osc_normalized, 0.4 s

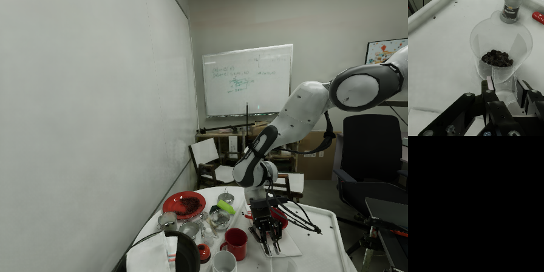R 485 50 79, -47 51 -72, 73 68 0, 25. Camera 396 566 647, 55 -80 -24, -83 -55 -7

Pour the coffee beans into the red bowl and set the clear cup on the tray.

[-0.001, -0.007, 0.097, 0.001, 0.001, 0.000, 1.00]
